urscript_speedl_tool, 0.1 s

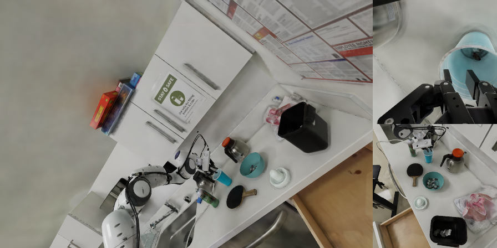R -251 456 1075, 11 93 34, -74 31 -60, 26. Camera 597, -9 7 99, 59 81 0

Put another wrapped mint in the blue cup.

speedl(in_tool([0.132, -0.016, -0.017, -0.10, 0.03, 0.13]), a=5)
rq_move(178)
